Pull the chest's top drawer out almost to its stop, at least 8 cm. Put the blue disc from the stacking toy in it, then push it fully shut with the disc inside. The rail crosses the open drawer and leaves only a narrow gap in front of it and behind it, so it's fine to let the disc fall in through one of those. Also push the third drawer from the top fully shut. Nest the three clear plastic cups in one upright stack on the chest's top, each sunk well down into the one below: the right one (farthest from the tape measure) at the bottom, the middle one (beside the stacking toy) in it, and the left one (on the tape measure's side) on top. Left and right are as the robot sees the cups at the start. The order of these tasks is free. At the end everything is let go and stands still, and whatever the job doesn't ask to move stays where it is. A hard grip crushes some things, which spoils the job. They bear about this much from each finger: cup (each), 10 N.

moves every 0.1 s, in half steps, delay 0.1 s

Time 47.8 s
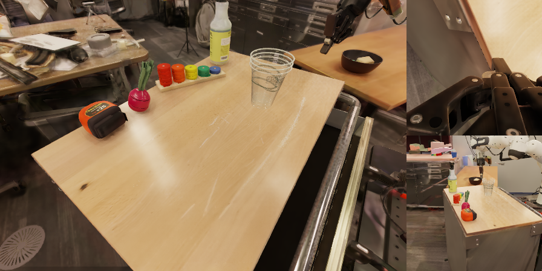C544 R594565403462587469419453466000e579488316

R390412446513542451500
R393414448515542452500
R398414454516542451500
R403414462517542449500
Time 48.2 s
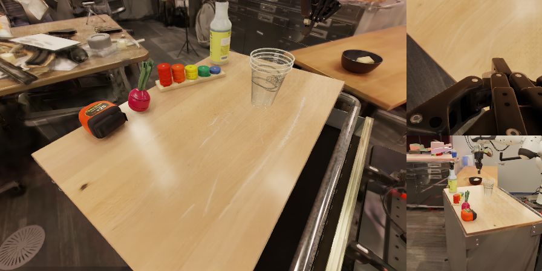C544 R572550395477595480406473480000e567484293

R402414466517542446500
R399412471518540445500
R397414475517540442500
R397418475516540443500
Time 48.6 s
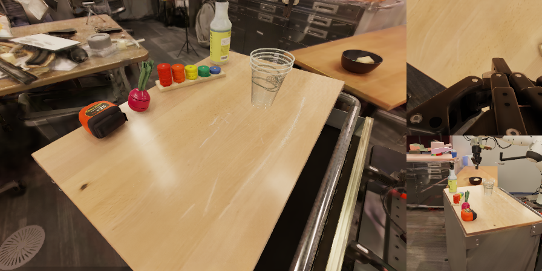C544 R553536389494599491400493499000e562487279

R402452485513544451514
R407484496511550462508
R417536512507556478521
R423578528506562492513
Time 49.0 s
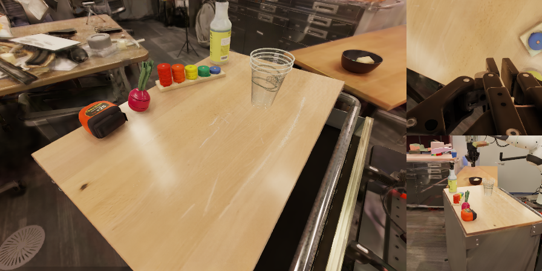C544 R534529385509600498403510521011e559492277

R424614538503566502529
R423632547507566507520
R421640551509566508529
R418640547509566511520
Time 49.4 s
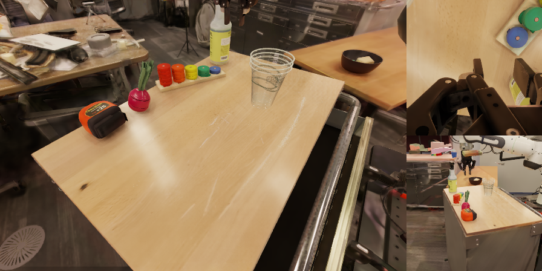C544 R521545389504600497414505551038e557499281

R443598532507546504516
R472554520506526499511
R489518512503512495500
R496500509502506497500
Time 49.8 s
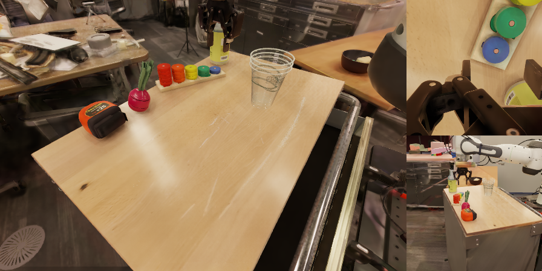C544 R513560393499600499427500569057e556506283

R497496508
R499496509
R500498507
R499500504
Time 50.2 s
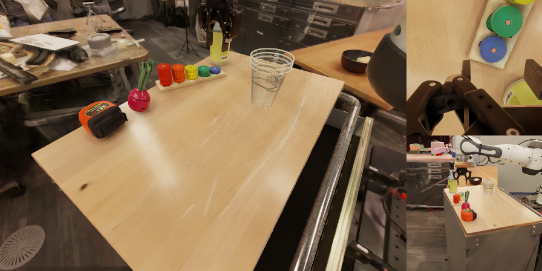C544 R512560394499600500429500570057e556507283

hold
hold
R504502498
R504504498
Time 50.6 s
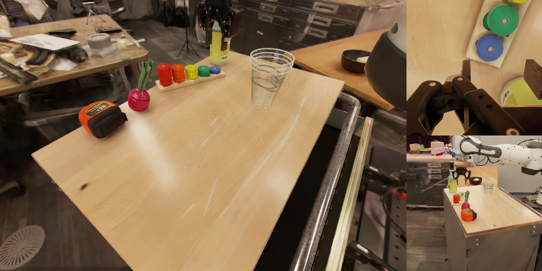C544 R512560395499600500429499570057e556507284

R505504496
R505504496
R505502496
R504500498
R504500498
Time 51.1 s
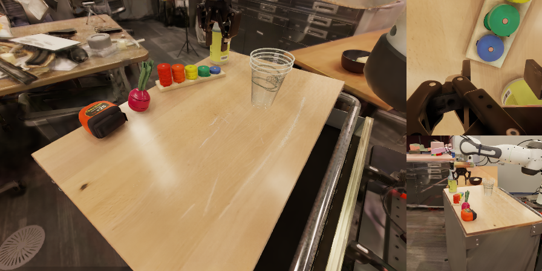C544 R512560395500600500429500570057e556507284

R504498498
R504498498
R502528501
R499558502500496500500
R497586505
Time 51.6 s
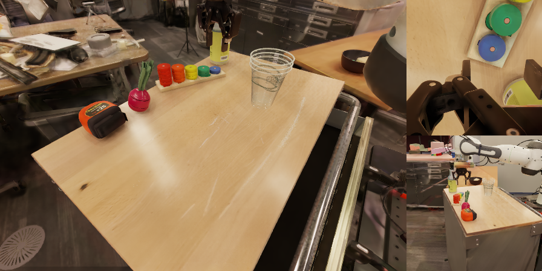C544 R512560394500600500429500570057e556507284

R494602508501492503500
R494584513504494505500
R496562514504494505500e497506493
R494532513504496508500e500492493
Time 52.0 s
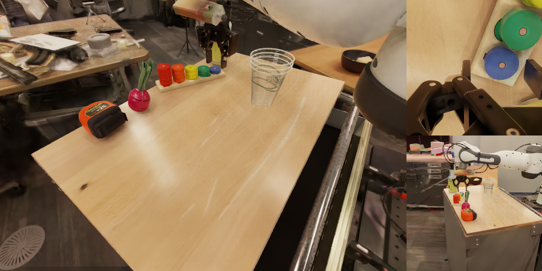C544 R512574394504600498428504569057e555513284

R493512507503496509500
R495498504502496508460
R494496501502496508460
R494496501500496507460
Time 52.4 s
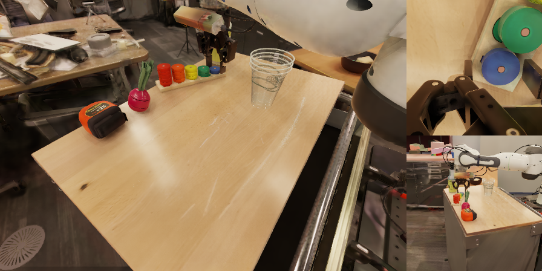C544 R512577395504600500428503569049e555514284

R496496499500496507460
R495496497500498507465e503466492
R496498495498498506465e503468492
R496468492499500504465
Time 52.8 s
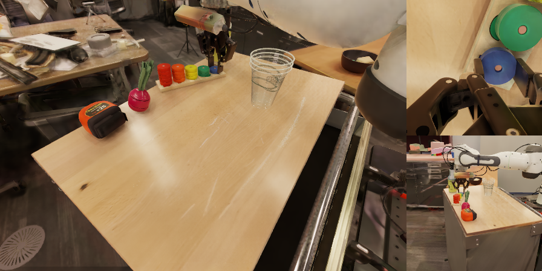C544 R512577396502600500427501568036e555512284

R496438495
R502414497
R508404496
R526388479504482501490
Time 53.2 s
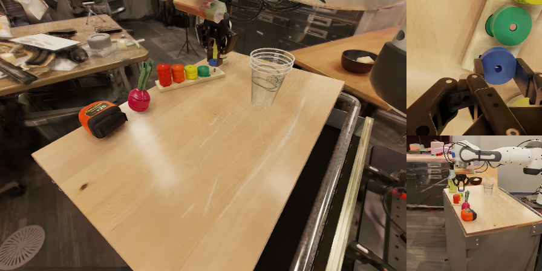C544 R511569396499600501426499568036e556506282

R543378464510462499490
R562372447514448500490
R570370434518442502490
R584384428518440505490
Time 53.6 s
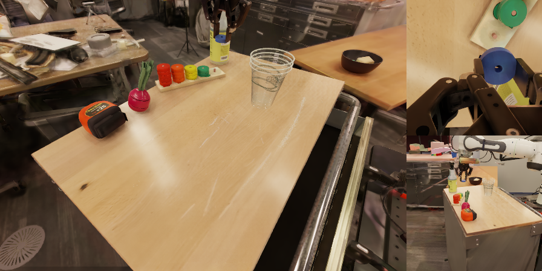C544 R517551393498600507415494552036e557498275

R593398432520438506490
R614424441523440513490
R627442450526440519490
R644462454528442523490
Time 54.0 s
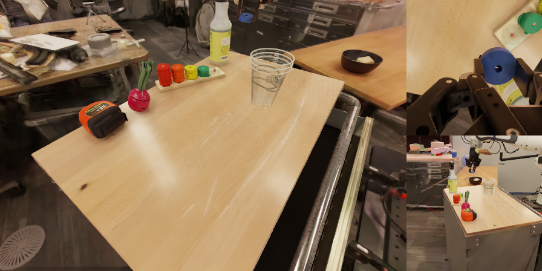C544 R531537383491599513403488521036e560491259

R650472458529442529490e533480404
R649474460531442533490e534476424
R649472464533440534490
R646466468534440535490
